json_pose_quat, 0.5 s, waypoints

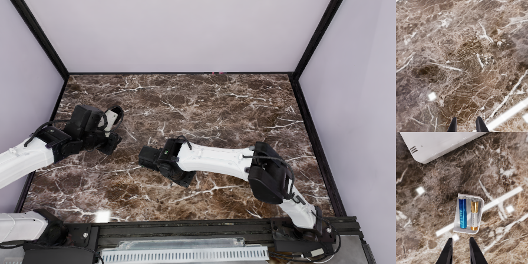R 182 1 57, 19 -9 -98, -51 -86 -2, 16. L 294 226 136, 50 -29 -81, -50 -87 0, 20. Camera -114 -30 838, 52 -3 -85, -3 -100 2
{"right": {"position": [0.182, 0.001, 0.057], "rotation": [0.018, 0.959, -0.262, 0.105], "gripper": 0.016}, "left": {"position": [0.294, 0.226, 0.136], "rotation": [0.078, 0.920, -0.246, 0.294], "gripper": 0.020}}

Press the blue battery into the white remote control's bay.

{"right": {"position": [0.188, 0.001, 0.046], "rotation": [0.030, 0.957, -0.261, 0.122], "gripper": 0.017}, "left": {"position": [0.294, 0.227, 0.136], "rotation": [0.078, 0.921, -0.245, 0.293]}}
